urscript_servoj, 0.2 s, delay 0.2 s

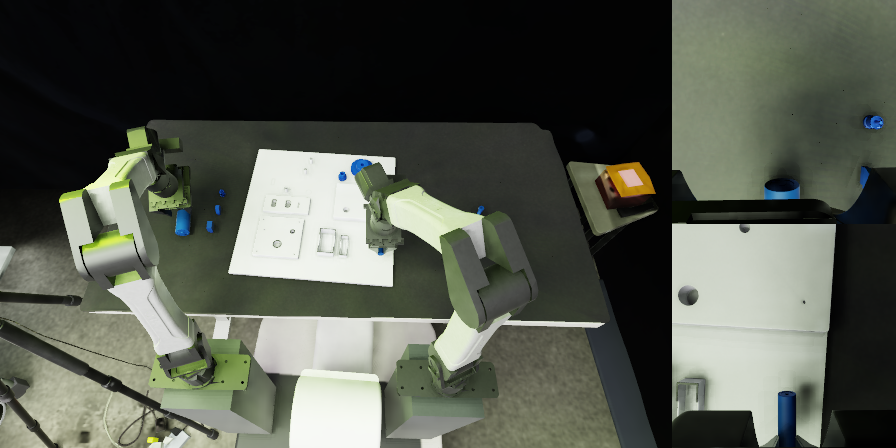R joints 26 94 58 -38 8 25, 274 -122 37, 31 -1 -95, 0 -100 1, 12. L joints 18 105 72 -35 3 9, 362 366 45, 38 7 -92, 16 -99 -1, 46. Camera -172 -42 878, 52 3 -85, 3 -100 -1
servoj([0.4540, 1.6434, 1.0189, -0.6659, 0.1457, 0.4333]) # right
rq_move(215) # right
servoj([0.3139, 1.8329, 1.2627, -0.6067, 0.0522, 0.1494]) # left
rq_move(98) # left

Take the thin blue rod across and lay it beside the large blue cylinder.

servoj([0.3713, 1.5727, 1.0590, -0.6398, -0.1164, 0.4407]) # right
rq_move(255) # right
servoj([0.2838, 1.7228, 1.3187, -0.7393, 0.1610, 0.0958]) # left
rq_move(94) # left
